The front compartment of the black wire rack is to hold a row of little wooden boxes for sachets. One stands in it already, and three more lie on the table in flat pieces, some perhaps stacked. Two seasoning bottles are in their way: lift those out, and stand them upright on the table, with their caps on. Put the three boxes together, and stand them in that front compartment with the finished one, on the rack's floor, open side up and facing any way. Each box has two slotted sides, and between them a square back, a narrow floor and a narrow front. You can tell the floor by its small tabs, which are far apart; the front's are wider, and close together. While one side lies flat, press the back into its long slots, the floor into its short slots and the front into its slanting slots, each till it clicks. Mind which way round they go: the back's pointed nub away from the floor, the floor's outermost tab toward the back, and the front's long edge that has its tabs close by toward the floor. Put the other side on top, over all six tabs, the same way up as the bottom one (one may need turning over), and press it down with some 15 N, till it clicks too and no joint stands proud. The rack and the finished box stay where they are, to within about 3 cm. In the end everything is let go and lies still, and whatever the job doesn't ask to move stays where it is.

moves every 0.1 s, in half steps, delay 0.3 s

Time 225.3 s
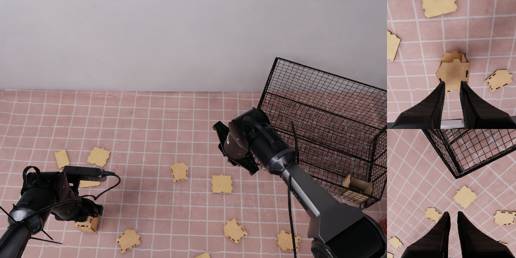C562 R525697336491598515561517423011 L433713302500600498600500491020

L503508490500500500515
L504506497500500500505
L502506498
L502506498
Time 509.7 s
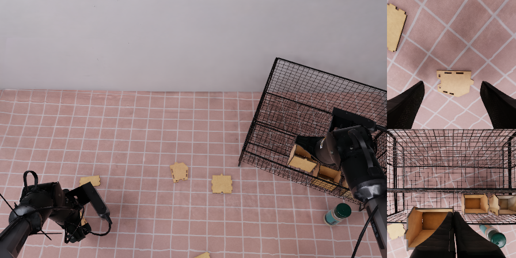C562 R578687334513594531592500462002 L426727302499600502558502418078

hold
hold
hold
R501500506 L500510500
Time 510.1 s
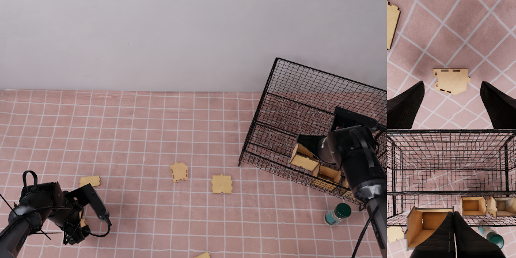C562 R579687335514594532592500461002 L426727301499600500557501418078

R505500513 L500520502
R506514517 L500528502502500498492
R504528517 L500532502502500498492
R501544510 L502528502504500498495
R500556504 L504522502
R500566498 L506514503
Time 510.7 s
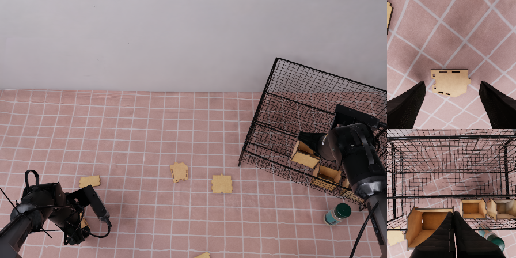C562 R580687337514593533592501461002 L426730301499600498556499417072

R500572498 L506508503
R500576496 L506506501
R498576496498498500499 L504504500
R498568496 L504504500
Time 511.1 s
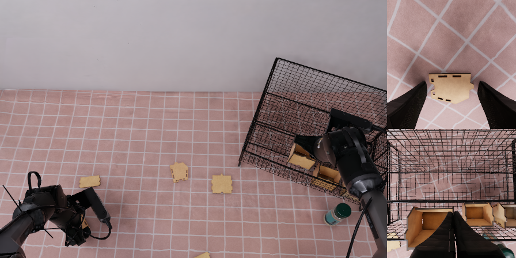C562 R580695338513593533592500461002 L426733301499600499556500417071

R498560496 L504504500
R498546496 L504504500
R498538496 L504504500
R498530496 L504504500
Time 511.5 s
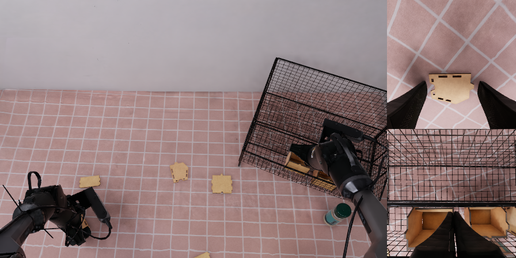C562 R580706338513593533592500462002 L426733301499600499556500417071

R499524494 L502504500
R499518492 L502504500
R499514492 L502504500
R499512492 L502504500
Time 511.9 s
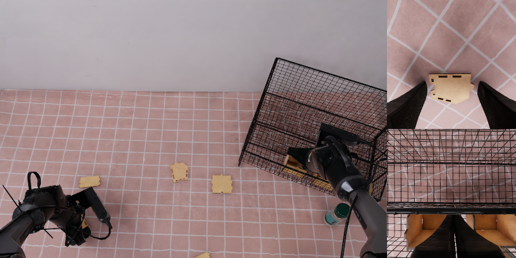C562 R580711338513593534592500462002 L426733301499600499556500417071

R499510492 L504504500
R499510492 L504504500
R499510492 L502504500
R499508492 L502504500
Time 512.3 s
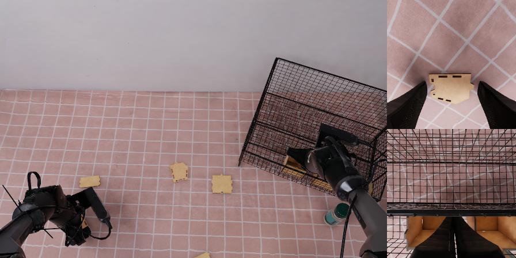C562 R580711338513593534592501462002 L426733301499600499556500417071

R499508492 L502504500
R499508494 L502504500
R499508494 L502504500
R499506494 L502504500
R499506494 L502504500
R499506494 L502504500
R499506494 L504504500
R501506494 L504504500
R501506494 L502504500
R501506494 L502504500
R501506494 L502504500
R501506494 L502504500
R501506494 L502504500
R501506494 L502504500
R500504496496500500514 L504504500500498500480
R500504496498500500508 L504504500502498500480
R500500498 L502504500500498500489
R499488508 L502504500500498500491
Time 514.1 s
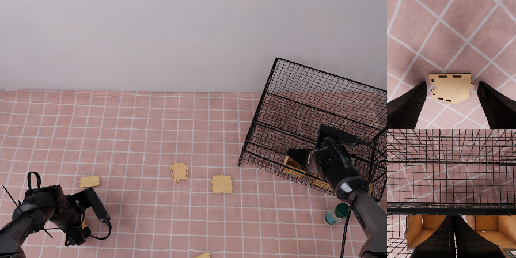C562 R580712338513593534593501462005 L426733301500600499557500418062

R499476512 L502504500500498500491
R498468514 L502504500500498500491
R500452514506500501500 L500492500
R498436516508500501500 L500478498
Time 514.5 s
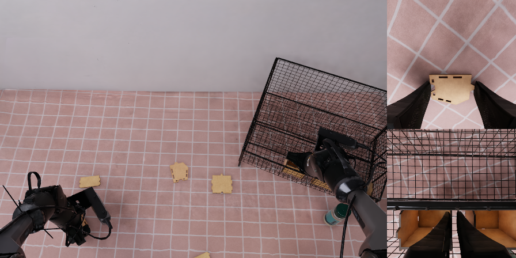C562 R580714336514594532593499462009 L426733301500600499556500417060

R496408514512498499500 L498470498
R496382514516498498500 L498464500
R489376495521498496500 L498470502
R481382476523498495500 L498478502
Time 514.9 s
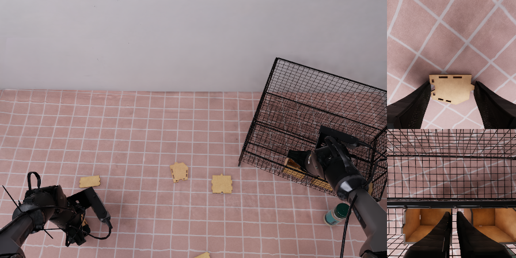C562 R580711336514594530592499462009 L426732301500600499557500418060

R475408459521500494500 L496484503
R478432449519502496500 L496486503
R488458464512502497500 L496488503
R496470483508500499500 L496488503
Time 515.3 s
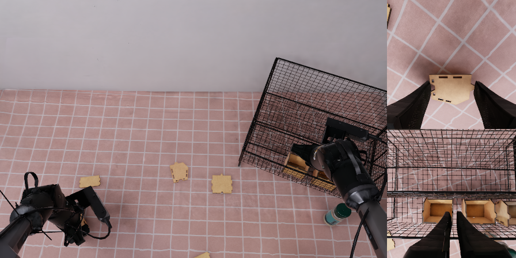C562 R578694333516591539593500463009 L426729301500600499557499418060

R498476500508500499500 L496490503
R500476504508500499500 L498494502
R500476504508500499500
R501476506508500501500
